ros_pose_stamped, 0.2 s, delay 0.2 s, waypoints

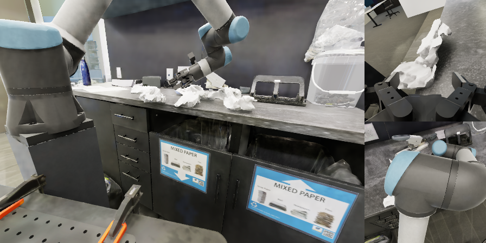R 485 -58 81, -41 77 -49, 90 25 -36, 85. Camera -152 -470 150, 83 46 -32, 49 -87 2
pose: {position: {x: 0.4852, y: -0.0576, z: 0.0808}, orientation: {x: -0.591, y: -0.630, z: -0.160, w: 0.478}}
gripper: {position: 0.0847}

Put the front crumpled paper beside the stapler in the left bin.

pose: {position: {x: 0.4772, y: -0.0416, z: 0.0703}, orientation: {x: -0.591, y: -0.630, z: -0.160, w: 0.478}}
gripper: {position: 0.0848}
